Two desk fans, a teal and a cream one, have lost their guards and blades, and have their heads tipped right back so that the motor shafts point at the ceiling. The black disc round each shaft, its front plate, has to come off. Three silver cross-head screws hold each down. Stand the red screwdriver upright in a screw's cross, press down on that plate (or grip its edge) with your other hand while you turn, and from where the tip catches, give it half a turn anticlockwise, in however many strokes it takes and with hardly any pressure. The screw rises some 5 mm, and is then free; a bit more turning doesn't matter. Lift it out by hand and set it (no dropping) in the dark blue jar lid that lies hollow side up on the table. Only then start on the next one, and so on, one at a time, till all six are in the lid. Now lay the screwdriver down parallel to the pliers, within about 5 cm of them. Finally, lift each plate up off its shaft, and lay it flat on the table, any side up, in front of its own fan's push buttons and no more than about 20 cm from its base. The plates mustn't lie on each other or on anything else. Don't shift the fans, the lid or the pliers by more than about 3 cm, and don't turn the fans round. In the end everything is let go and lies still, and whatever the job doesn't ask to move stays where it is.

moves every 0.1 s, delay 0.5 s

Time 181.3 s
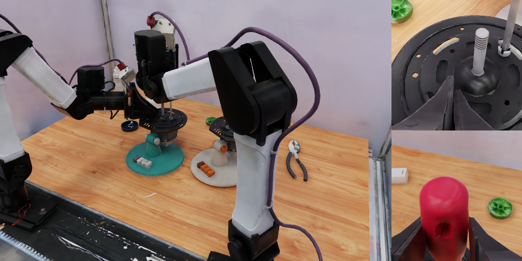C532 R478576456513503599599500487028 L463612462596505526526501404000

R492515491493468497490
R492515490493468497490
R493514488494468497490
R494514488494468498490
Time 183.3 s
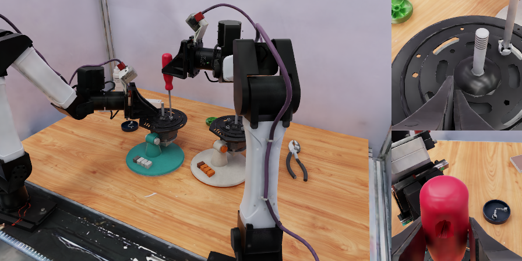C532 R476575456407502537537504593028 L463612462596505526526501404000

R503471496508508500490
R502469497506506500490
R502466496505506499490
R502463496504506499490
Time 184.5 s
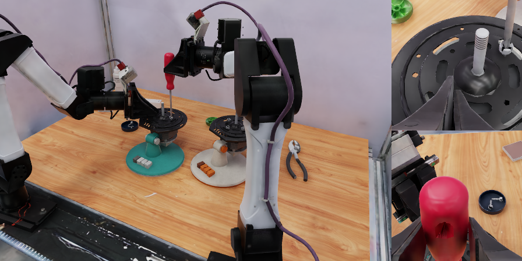C532 R478574458412508547548510587028 L463612462596505526526501404000

R498453489514499501490
R498454490514499501490
R498459490512499501490
R499472493509499501490
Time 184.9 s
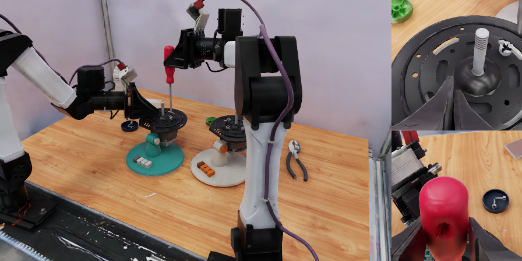C532 R478571458412510547548513587028 L463612462596505526526501404000

R499491498504500500490
R500506503
R500512505
R500512505
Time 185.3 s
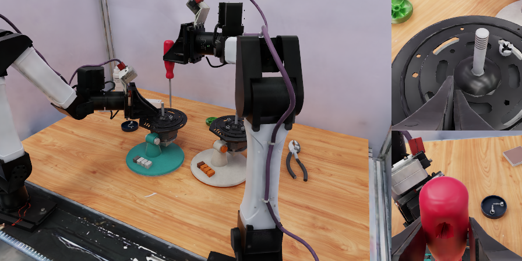C532 R478562456412505547547506588028 L463612462596505526526501404000

R500512505
R500511505
R500511505
R500509503
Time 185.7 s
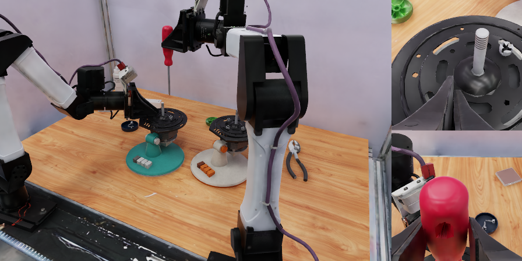C532 R478556454412502547547501588028 L463612462596505526526501404000

R500505502
R500502500
hold
hold
hold
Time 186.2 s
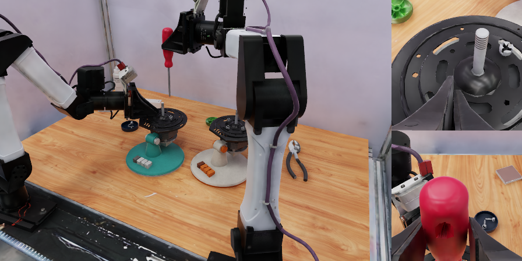C532 R478558455412503547547502588028 L463612462596505526526501404000

hold
hold
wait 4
R505500500500505500490 L500485501499500501500
R511499500500511500490 L500470500498500502500
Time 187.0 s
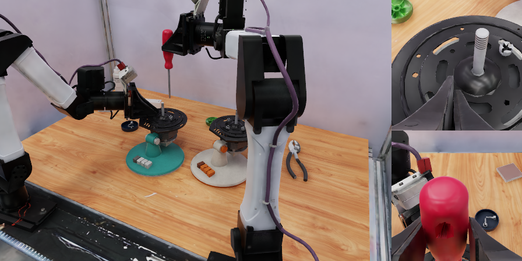C532 R478559455412504547547503588028 L463612462596505526526501404000

R514498499500514500490 L500460500497500502500
R520488497503519501490 L500454500
R524477496506523501490 L503446503504500497500
R527475496507526501490 L518442507506494498527
R529475498506527501490 L532440510506487500527
R529478500505528501490 L534446509505482503524
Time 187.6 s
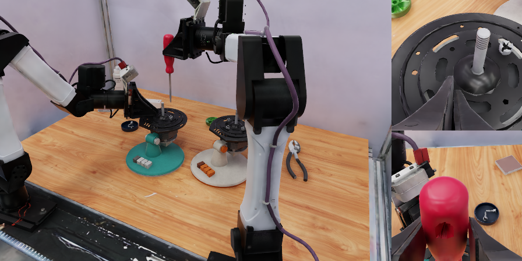C532 R479565456415507552553507585028 L462612461595512527528496404000

R529481501504528501490 L524454510503478504500
R529484501503529501490 L510465513500474505500
R530485500503529502490 L505469514499472505500
R531485499503529502490 L507467513499473504500
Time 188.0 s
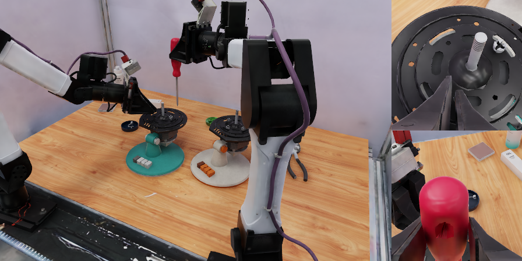C532 R485563454428507569569504572028 L464608460593521529531492405025

R532485499503529502490 L511465512499474503500
R533485499503530502490 L512468513498474503500
R534485498503530502490 L513471511497474502500
R534487497502530502490 L514473507497474502500
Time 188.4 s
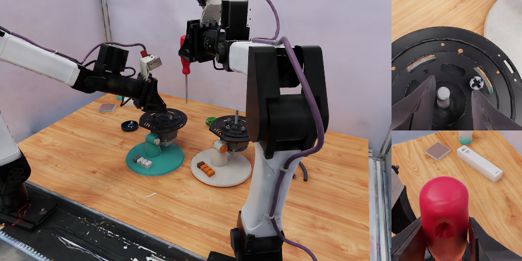C532 R492562454447507585585502553028 L470607457582538543549494413027

R535487496502530502490 L515475504496475501500
R528487496502523503490 L515474504498481497500
R527488495503522503490 L516476499498484496500
R525488495503520503490 L518477495498486495500
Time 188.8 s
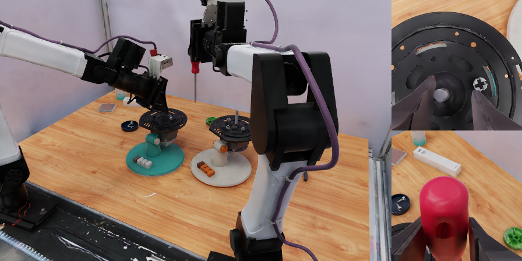C532 R498562454470506595596500530028 L471607457563552558568499427027

R523488494503519503490 L520478492497486495500
R517485494504514503490 L520478492498491493500
R517485494504513503490 L521477492499496490500
R516485494504512503490 L521477492500500488500
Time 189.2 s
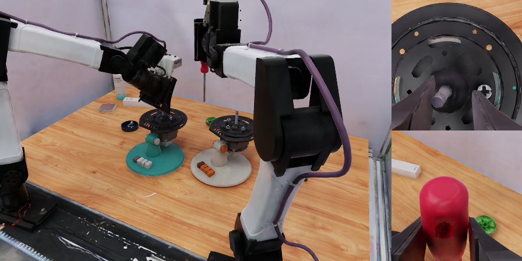C532 R504561454493507600600499507028 L472607457542561567582506443027

R515485494504512503490 L523476495501501487500
R515485494504513503490 L522473503503500486500
R514484495504512503490 L521472508503499485500
R511484495504509503490 L520472508504500486500
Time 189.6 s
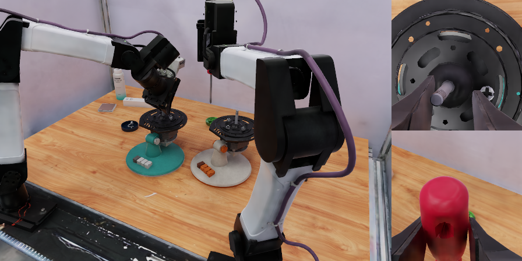C532 R508562453507507600600498493028 L471608456528566570588511454028

R509485496504506503490 L518476508504500488500
R506484497504504503490 L513481506504500491500
R503485497504502503490 L508486504503500494500
R502484497504502503490 L504490503502500496500
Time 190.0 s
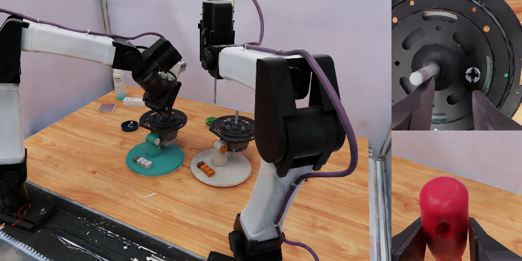C532 R512562453518507598598497482028 L473607453531567567588507452028

R502484498504501503490 L501493501
R501485498504501503490 L499495500
R501485498504501503490 L499496499
R501485498504500502490 L498497499
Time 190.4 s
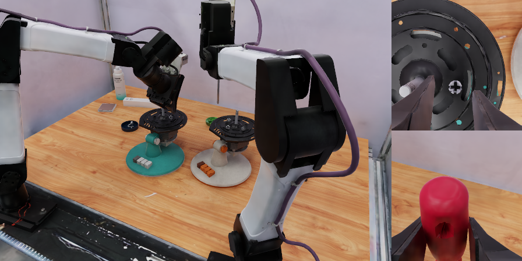C532 R513562452521507597598497479028 L477604454536564568588502452028

R501487498504500501490
R500491498 L498502500
R500496500 L498503500
R499499502 L499502500
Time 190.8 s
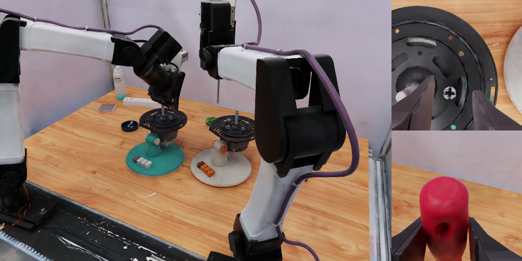C532 R513561452522507597597499478028 L478602454537562569588500452028

R499500502 L499502500
R499500502 L499503500
R499500502 L499502500
R499501502 L499502500
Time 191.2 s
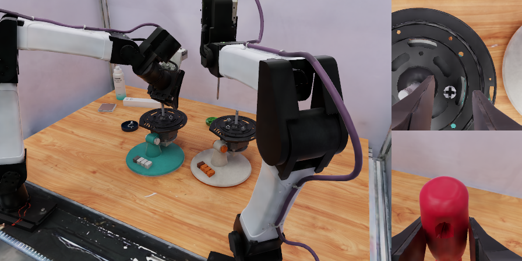C532 R513558451523504597597500477028 L478602454538561569588500452028

R499502501 L499502500
R499503501 L499502500
R499503501 L499502500
R499503501 L499502499
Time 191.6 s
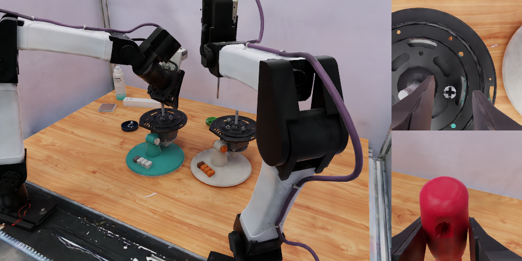C532 R513558451523503597597501477028 L478602454538561569588500452028

R500504501 L499502500
R500504501 L499502500
R500503501
R500503501
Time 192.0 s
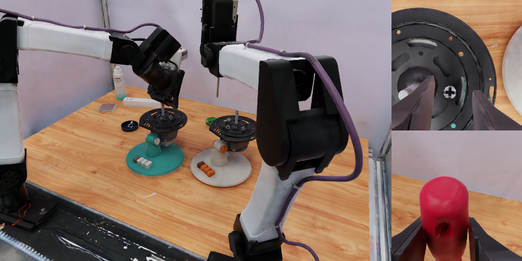C532 R513557451522503597597501478028 L477602454538562569588500452028

R500503501 L499509501
R500503501 L498514503
R500503501 L498519504
R500502501 L497522504
L498519505
L500516505
L501514505
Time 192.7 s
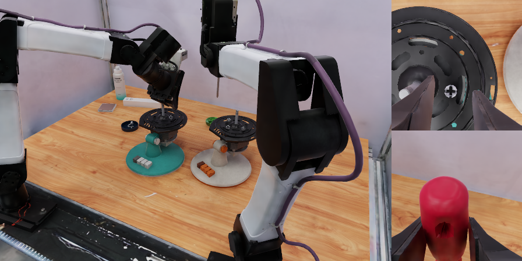C532 R513557451522503597597501478028 L477602454537562569588500452028

L501515504
L500514503
L500515503
L500514503
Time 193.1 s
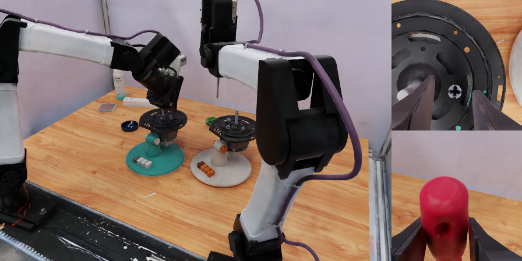C532 R513558452522503597597501478028 L476606454537563569588501452028

L500514503
L500513503
L499512503
L499512503
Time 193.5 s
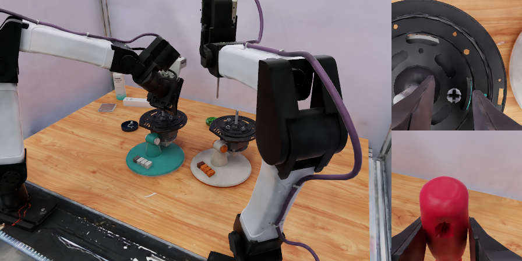C532 R513558452522503597597501478028 L477608454537562569588500452028

L499512503
L499510502
L500507502
L500505500
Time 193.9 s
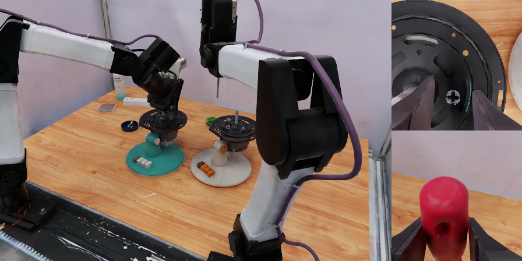C532 R513558452522503597597501478028 L477608455538561569588500452028

L500502500
L500502500
L499502499
L499502499
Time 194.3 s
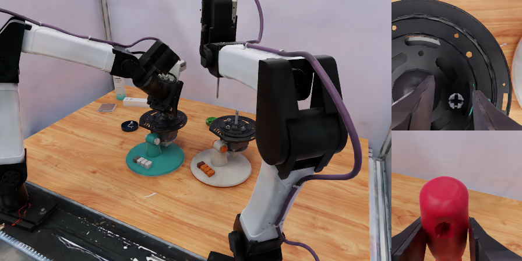C532 R513558452522503597597501478028 L477611455537562569588500452028

L499502499
L499502499
L499502499
L499502500
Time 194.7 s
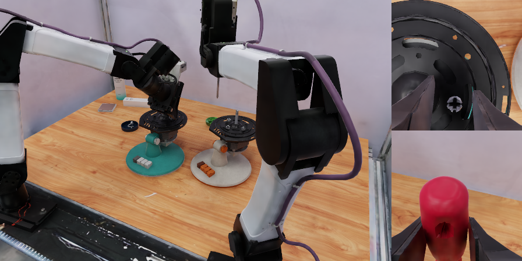C532 R513558452522503597597500478028 L477611455538561569588500452028

L499501500
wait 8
L499501499500500501479
L500500500500500501479
L500499500500500500486
L500496500
L500496500
L500496500
L500495500
L500493501
